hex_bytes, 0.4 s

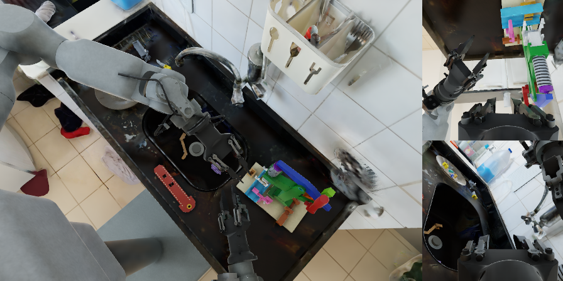R 50 748 113, -15 18 97, 58 -78 23, 46. L 85 641 135, 64 48 -60, 72 -9 69, 28. Camera 1080, 0 94 34, 100 0 0

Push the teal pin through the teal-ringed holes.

80080080080080080078A9A577868384A96C8A2B02
